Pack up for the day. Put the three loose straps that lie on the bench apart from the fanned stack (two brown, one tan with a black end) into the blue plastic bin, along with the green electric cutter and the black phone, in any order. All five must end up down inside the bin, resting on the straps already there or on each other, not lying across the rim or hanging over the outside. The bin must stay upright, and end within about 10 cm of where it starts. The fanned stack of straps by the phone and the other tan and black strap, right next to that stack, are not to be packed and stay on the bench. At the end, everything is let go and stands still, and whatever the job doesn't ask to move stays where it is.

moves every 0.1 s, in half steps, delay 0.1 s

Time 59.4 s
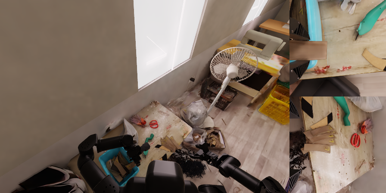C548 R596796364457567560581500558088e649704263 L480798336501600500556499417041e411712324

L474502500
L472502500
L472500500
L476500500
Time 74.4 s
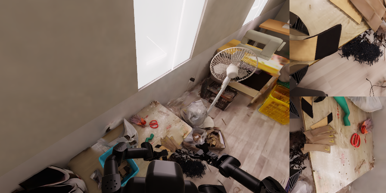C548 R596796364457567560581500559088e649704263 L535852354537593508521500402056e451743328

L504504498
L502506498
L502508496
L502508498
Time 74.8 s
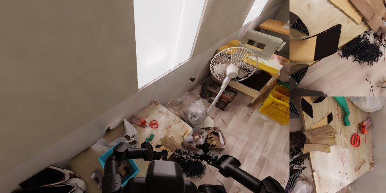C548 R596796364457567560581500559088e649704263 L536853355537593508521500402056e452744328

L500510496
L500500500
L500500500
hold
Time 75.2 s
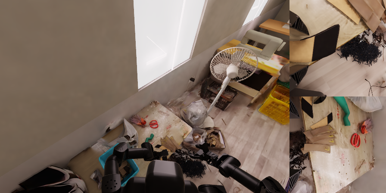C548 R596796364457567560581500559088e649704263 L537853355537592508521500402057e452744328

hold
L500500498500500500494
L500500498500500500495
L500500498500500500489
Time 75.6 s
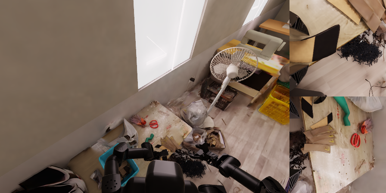C548 R596796364457567560581500559088e649704263 L537853355537592508521500402056e452744328

L498500498500500500490
L498500498500500500485
L496500498500500500488
L494502497500500500460
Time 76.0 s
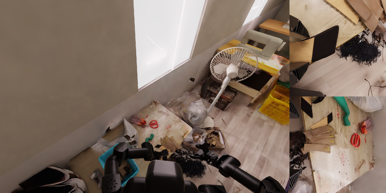C548 R596796364457567560581500559088e649704263 L537853355538592508521500402046e452744328

L496502498500500500460
L496492498500500500460
L496480500
L500462502
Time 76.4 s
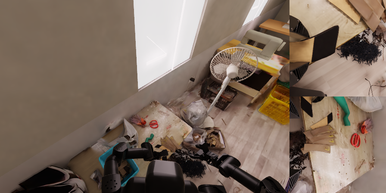C548 R596796364457567560581500559088e649704263 L536852354537592508521500402046e451743328

L504448504
L504444504
L504442504e482490502
L504464504e488500497
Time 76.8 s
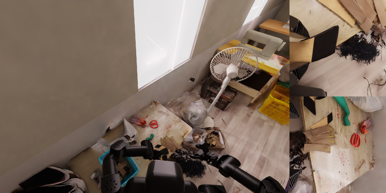C548 R596796364457567560581500559088e649704263 L536843354537593508521500402046e448740330

L506486503
hold
hold
hold
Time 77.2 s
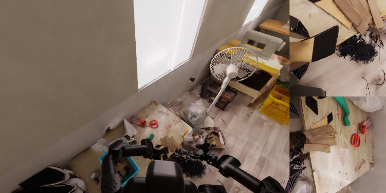C548 R596796364457567560581500559088e649704263 L536840355538592508521500402046e446740330

L486482495500502500490
L469464491500506500490
L455446492500508500490
L449438489500510500490
L447436487502510500490
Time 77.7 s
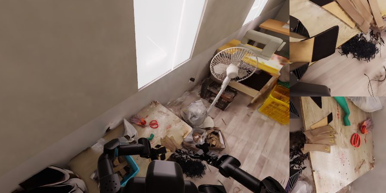C548 R596796364457567560581500559088e649704263 L529832353538592506516500401046e437735330

L447436485502510500490
L449436483500510500490
L447436485500510500490e439466483
L447436487500510500490e440466477
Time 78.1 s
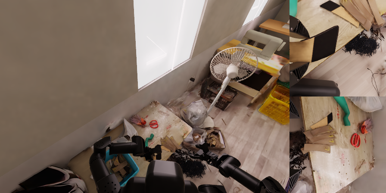C548 R596796364457567560581500559088e649704263 L517819349537593503509500400046e425726329

L449436487502508498490
L449436489502510498490
L447436487502510500490
L445438487502510500490
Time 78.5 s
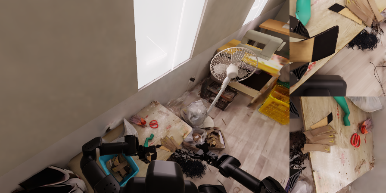C548 R596796364457567560581500559088e649704263 L506807346538593500503499400046e412718323

L441442487502512500490
L441450487502510500490
L445458485500510498490
L459472488500508498490e464486455
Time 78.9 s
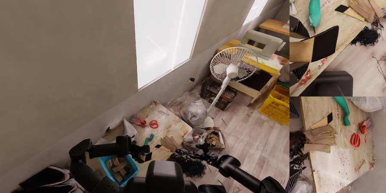C548 R596796364457567560581500559088e649704263 L493796343538593498495500400046e402709315

L470484493502504500490
L479488490500506500490
L477488492
L480488496500504500490
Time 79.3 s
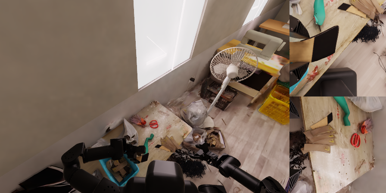C548 R596796364457567560581500559088e649704263 L487793341537593496490500400046e396707308

L480490494500504500490
L476492494502506498490
L473492492
L475492492500504500490
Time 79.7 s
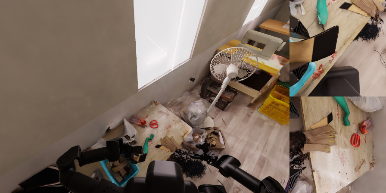C548 R596796364457567560581500559088e649704263 L482791340537593495487500401046e393705302

L478492494500506500490
L478494494
L475496492500504500490
L475498492500506500490
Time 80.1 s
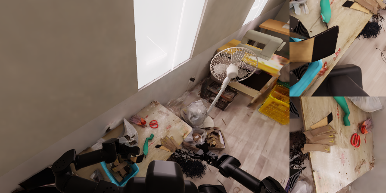C548 R596796364457567560581500559088e649704263 L476790338537593494484500401046e390704296

L475498492500506500490
L476498494
L476500496500504500490
L472502496500506500490
